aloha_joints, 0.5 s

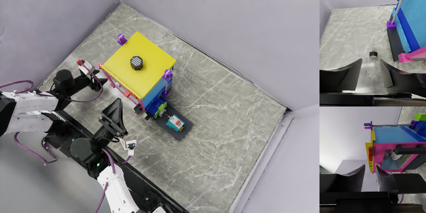R joints 77 97 57 39 82 91, 247 59 283, 100 -8 0, 0 1 -100, 36. L joints 7 79 11 48 14 6, 332 308 69, 93 -14 -34, -15 -99 -1, 62. Camera 201 -149 883, 20 15 -97, 58 -81 0
[0.121, 1.380, 0.187, 0.843, 0.242, 0.107, 0.72, 1.347, 1.686, 0.990, 0.679, 1.434, 1.594, 0.42]

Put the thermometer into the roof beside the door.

[0.123, 1.383, 0.184, 0.814, 0.267, 0.121, 0.72, 1.347, 1.686, 0.990, 0.680, 1.434, 1.594, 0.42]
